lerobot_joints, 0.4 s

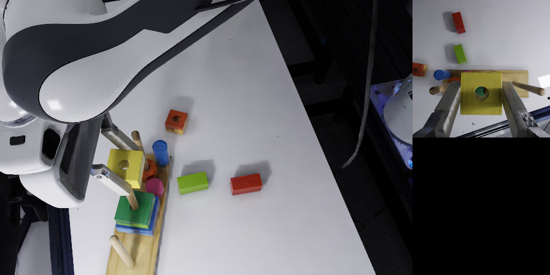R joints -7 37 15 -72 1 87 -109, 627 74 226, -36 11 -93, 32 95 -2, 50. Camera 575 371 815, -12 -47 -87, -97 24 0
{"j1.pos": -7.2, "j2.pos": 36.6, "j3.pos": 15.4, "j4.pos": -71.5, "j5.pos": 0.5, "j6.pos": 87.2, "j7.pos": -109.3, "grip.pos": 63}

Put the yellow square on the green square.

{"j1.pos": -6.6, "j2.pos": 39.4, "j3.pos": 15.0, "j4.pos": -68.3, "j5.pos": 1.2, "j6.pos": 86.3, "j7.pos": -109.2, "grip.pos": 11}
